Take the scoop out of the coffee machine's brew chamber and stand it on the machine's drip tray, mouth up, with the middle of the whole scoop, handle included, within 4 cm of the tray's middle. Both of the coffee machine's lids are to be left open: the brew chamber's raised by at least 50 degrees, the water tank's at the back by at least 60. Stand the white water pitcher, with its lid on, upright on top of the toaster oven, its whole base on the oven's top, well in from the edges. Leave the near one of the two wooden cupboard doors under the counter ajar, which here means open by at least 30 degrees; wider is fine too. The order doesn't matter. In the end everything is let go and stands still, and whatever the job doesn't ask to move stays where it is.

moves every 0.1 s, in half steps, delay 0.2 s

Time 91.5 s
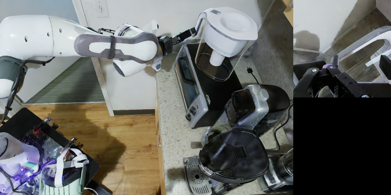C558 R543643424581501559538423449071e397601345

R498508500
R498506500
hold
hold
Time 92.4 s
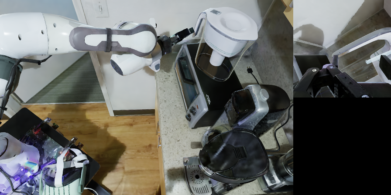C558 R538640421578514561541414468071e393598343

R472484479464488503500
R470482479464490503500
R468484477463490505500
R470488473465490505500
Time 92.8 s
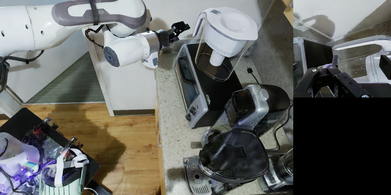C558 R534637417573529561543410492071e388594340

R475490471466490503500
R482492480478492504500
R480494478478492504500
R479492466468490499500
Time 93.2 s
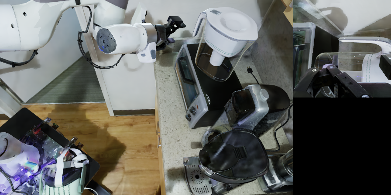C558 R528634412568545558544412517071e381590336

R471488447466486499500
R466486438470482499500
R482492454482488500500
R486496456482490498500
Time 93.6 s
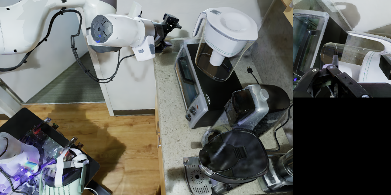C558 R523632401563556553540417540071e376587331

R484500452476486494500
R483498448480488498500
R481492446480488498500
R483498446474484496500
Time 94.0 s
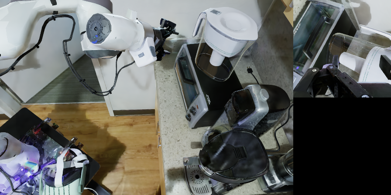C558 R521631392560562551535423553071e372585327

R487502449480490498500
R485494446482488498500
R483496444476484496500
R485500446480488498500
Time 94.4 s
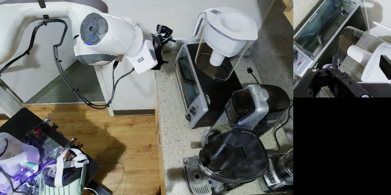C558 R518630382557568546527431568071e367584323

R483496446480488496500
R483496446474484496500
R487498449480488498500
R487496447480488498500
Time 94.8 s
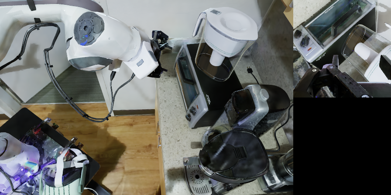C558 R515631370555574540517443581071e364583320

R489500443474484496500
R491500447480490496500
R491496449482488496500
R494504441476484496500
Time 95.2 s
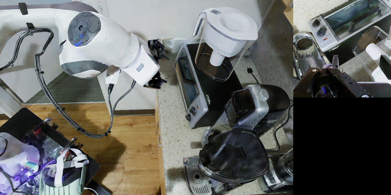C558 R513630358553578533509456589071e361582318

R497504445480490498500
R501500450486494495500
R505502446489494491500
R507506424489496489500
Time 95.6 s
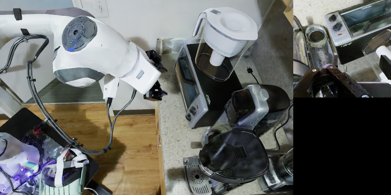C558 R512630348553581527500468595071e359582316

R507508428489496489500
R512508439489494489500
R516512435487494491500
R510506459493498493500
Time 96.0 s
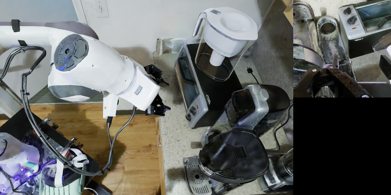C558 R514632332558579522495476597071e358582314

R512504461495498493500
R515508451491494491500
R519514427489494491500
R514508459493498493500
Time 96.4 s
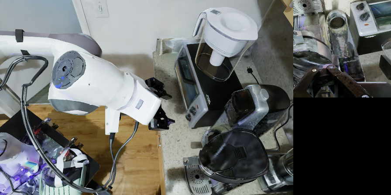C558 R517635319562577518491484598071e359582313

R513504465493498493500
R515506449491496491500
R517512429489496491500
R514508457493496493500
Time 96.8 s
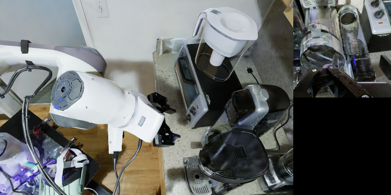C558 R520636310565575515489490599071e361583313

R512502475495496493500
R513502471495496493500
R509504465495498493500
R508502477494498495500
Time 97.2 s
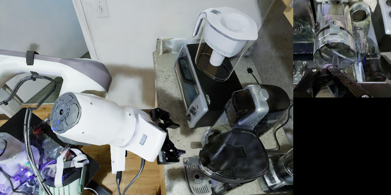C558 R522638300568572513486495599071e363583312

R507500485
R507502485496498498500
R507500485
R507500487498500496500
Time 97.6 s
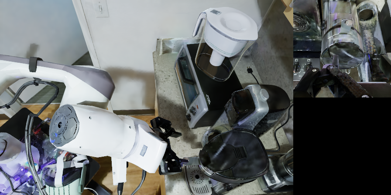C558 R523639297569572512485498599071e364583312

R505500486
R505502486496498498500
R505500492
R504498498
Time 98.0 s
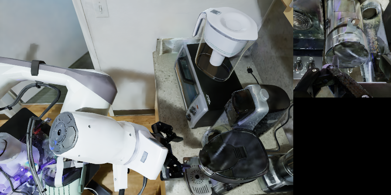C558 R524639294570571511484500599071e365583313

hold
hold
hold
hold
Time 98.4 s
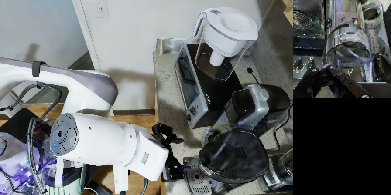C558 R525640293570571511484500599070e368584313

R508528501500502498493
R516556504500504498493
R520564504498506500500
R522556506500506500492
R520550504500504498492
R516544500500502498494
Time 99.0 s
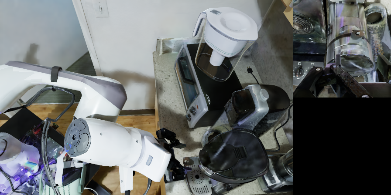C558 R528652294570571508488500599058e373585316

R516536504
R516524504
R516526500
R512518499
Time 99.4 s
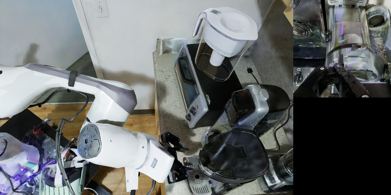C558 R531660295571570508489500599055e378587318

R510510503
R508508501
R510514501
R510514501
